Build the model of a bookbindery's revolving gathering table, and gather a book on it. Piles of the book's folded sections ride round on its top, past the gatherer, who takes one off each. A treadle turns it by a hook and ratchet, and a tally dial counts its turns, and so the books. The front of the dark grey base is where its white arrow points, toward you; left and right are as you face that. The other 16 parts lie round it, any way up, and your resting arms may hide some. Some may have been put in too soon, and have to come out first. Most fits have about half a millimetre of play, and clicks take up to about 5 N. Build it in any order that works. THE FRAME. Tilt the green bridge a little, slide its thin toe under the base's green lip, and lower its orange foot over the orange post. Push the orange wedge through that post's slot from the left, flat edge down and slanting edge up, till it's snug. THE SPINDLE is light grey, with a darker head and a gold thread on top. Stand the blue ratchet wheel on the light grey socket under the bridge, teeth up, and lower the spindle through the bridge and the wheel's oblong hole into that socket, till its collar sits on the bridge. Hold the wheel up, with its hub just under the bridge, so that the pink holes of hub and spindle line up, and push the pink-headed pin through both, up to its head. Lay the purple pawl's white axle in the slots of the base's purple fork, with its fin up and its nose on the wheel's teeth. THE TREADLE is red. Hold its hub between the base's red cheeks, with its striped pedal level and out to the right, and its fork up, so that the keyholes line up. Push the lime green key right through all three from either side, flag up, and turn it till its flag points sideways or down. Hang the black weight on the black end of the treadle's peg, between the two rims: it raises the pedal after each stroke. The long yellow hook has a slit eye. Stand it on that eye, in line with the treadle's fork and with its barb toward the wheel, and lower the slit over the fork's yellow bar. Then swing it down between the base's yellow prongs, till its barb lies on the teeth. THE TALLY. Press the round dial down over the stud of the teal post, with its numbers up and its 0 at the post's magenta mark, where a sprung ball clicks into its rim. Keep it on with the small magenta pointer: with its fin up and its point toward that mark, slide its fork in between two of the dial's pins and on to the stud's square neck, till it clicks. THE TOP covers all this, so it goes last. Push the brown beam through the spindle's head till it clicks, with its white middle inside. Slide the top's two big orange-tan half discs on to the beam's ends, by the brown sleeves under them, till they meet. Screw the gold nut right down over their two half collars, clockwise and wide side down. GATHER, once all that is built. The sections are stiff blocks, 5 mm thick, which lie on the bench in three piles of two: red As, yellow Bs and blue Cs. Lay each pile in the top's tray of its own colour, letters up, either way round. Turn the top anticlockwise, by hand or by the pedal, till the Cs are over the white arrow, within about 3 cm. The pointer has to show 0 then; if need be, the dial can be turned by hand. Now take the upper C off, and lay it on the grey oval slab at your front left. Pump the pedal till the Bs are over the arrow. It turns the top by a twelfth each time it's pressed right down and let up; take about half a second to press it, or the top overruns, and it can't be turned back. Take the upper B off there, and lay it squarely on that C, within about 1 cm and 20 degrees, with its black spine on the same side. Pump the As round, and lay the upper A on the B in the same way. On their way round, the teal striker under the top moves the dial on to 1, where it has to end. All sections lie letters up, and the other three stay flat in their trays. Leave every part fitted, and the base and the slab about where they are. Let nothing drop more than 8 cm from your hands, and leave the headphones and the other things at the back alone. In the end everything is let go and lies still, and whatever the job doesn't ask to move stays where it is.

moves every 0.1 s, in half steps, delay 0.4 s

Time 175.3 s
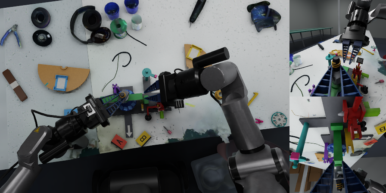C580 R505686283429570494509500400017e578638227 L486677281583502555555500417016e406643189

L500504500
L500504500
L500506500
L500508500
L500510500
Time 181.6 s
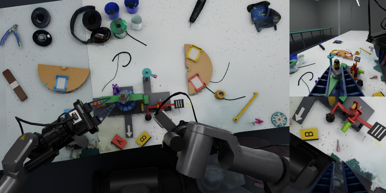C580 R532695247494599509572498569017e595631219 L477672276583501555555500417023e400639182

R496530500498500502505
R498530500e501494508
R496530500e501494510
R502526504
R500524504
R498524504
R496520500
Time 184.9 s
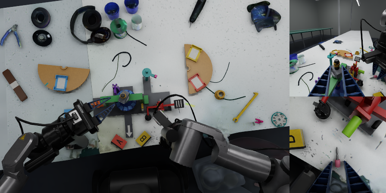C580 R532717249493600507572500569019e593634218 L477672276583501555555500417023e400639182

R500500500500500500490
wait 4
R500488500
R500476500500502500490
R502470502500504500490
R500468502
R502476502500502500490
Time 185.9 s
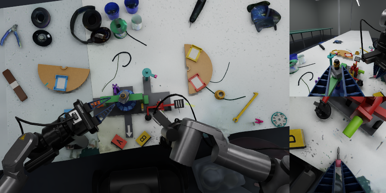C580 R532716249493600507572500570011e593634218 L477672276583501555555500417023e400639182

R502478502500518500490
R504476500498534498490
R500474498496538500490
R498474496496538502490
R500476496496536500490
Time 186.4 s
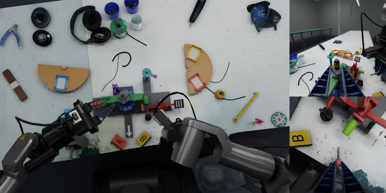C580 R532710249493600507575501566011e594633219 L477672276583501555555500417023e400639182

R498476496496536500490e497498510
R498474498496538500490e501492516
R504474502498536498491
R502474502500536500491
R498474498498536500491
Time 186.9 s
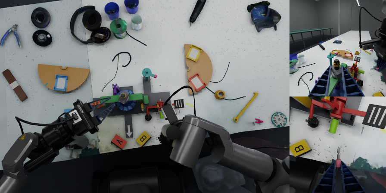C580 R532704248496600505593502536011e592634218 L477672276583501555555500417023e400639182

R500476494496538500491e502486522
R498474498498538500491e508478531
R506478504500534496491
R504484498500536498490
R500502496500538500491e503494508
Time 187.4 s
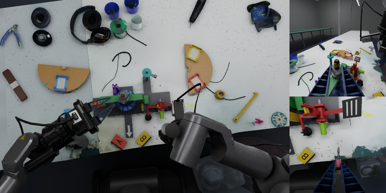C580 R532697247498600503600502501011e591634220 L477672276583501555555500417023e400639182

R500518496500538498491e505490510
R506522500500536496490
R504522502500536496491
R502526498500536498490e500500502
R502526498500538498491e504494506
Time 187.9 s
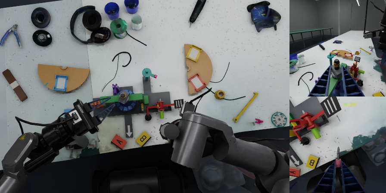C580 R532695247500600502594501466011e591632223 L477672276583501555555500417023e400639182

R508524503502536496491
R504524502502536496491
R500526496500538498491
R502526498502536498491e500500502
R502516498500522498491e507486515
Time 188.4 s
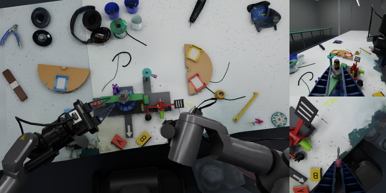C580 R533701247503600502576499436011e591632223 L477672276583501555555500417023e400639182

R506512500502518496491
R504514504504526498491
R502516496500522500491
R502516498500522498491e500496506
R502516500502522498491e499494510
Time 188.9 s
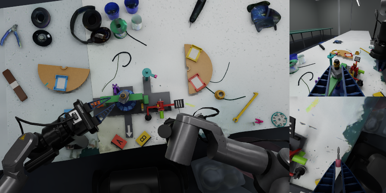C580 R534706247506600503555499416011e590634223 L477672276583501555555500417023e400639182

R504512502502518498491
R504510502502516498491
R500510500500510500491
R500510498e503492510
R500512498500504500491e503490514
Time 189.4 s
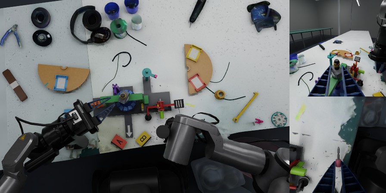C580 R534710247508600503536500407011e589634223 L477672276583501555555500417023e400639182

R506510502
R504508502502502498491
R504508502502504498491
R500506500
R498508498e501492512
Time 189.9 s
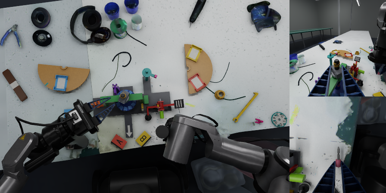C580 R534712247508600502529500404011e589634224 L477672276583501555555500417023e400639182

R500510498e503490512
R504508502
R502508502
R502510502
R500506502
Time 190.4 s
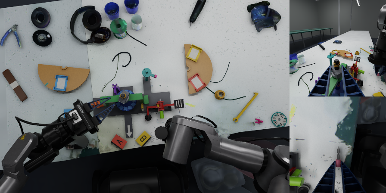C580 R534714247508600503528500404011e589633224 L477672276583501555555500417023e400639182

hold
hold
hold
hold
R498500498500500500514
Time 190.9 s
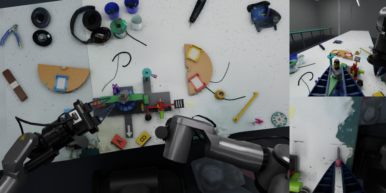C580 R535716248509600503528501404011e589633225 L477672276583501555555500417023e400639182

R500500498500500500508
hold
hold
hold
hold
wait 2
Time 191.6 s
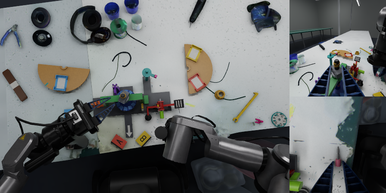C580 R534716248509600503528501404019e589633225 L477672276583501555555500417023e400639182

hold
R498488500
R498476500
R496470502
R496478506
R496478504
R496472502e504480524
R496468504e506476529
R497476508
